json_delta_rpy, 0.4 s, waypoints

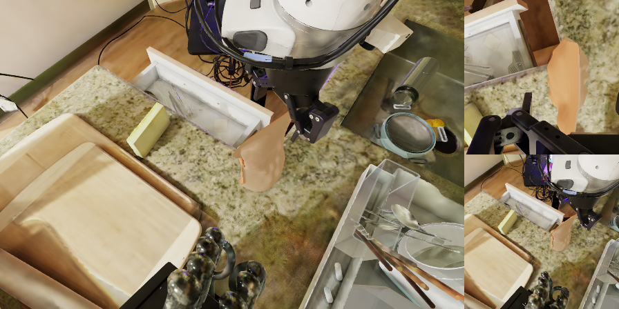R 693 -62 190, -11 -4 -99, 81 58 -12, 89. Camera 940 -134 537, -46 0 -89, 1 100 -1

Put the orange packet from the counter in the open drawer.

{"arm": {"position": {"x": 3.9, "y": -6.1, "z": -14.0}, "rotation": {"roll": -2.0, "pitch": -0.3, "yaw": 0.4}}}
